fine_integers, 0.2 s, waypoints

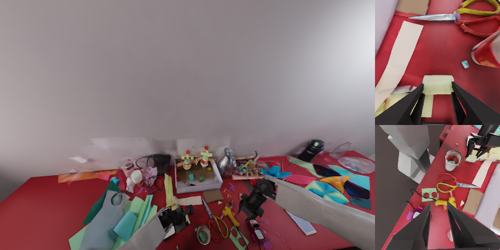R 350 -231 200, -29 41 -86, 82 57 0, 34. L 384 67 23, 20 -48 -85, -93 -37 0, 47. Base. Camera 153 62 894, 84 -1 -55, -1 -100 0
34995,-23089,19960,-12281,-23511,-3302,3430,38402,6688,2341,22891,-15504,6483,4701,0,0,0

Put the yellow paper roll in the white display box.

35000,-23090,19960,-12290,-23521,-3325,3385,38416,6697,2335,22891,-15504,6483,4105,0,0,-1
